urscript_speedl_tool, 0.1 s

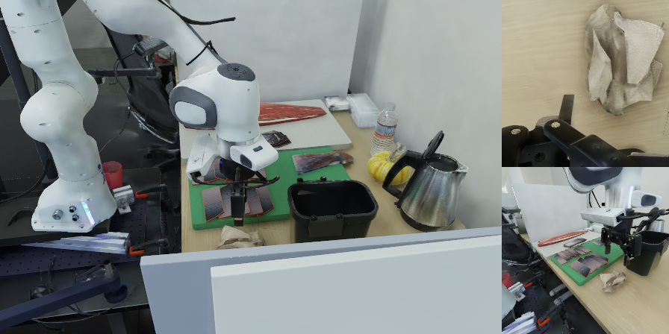R -23 622 704, 0 100 -1, 5 1 100, 88. Camera 741, 0 57 82, 100 0 0

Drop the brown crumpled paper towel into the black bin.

speedl(in_tool([0.028, 0.002, 0.023, -0.02, 0.02, 0.05]), a=5)
rq_move(0)
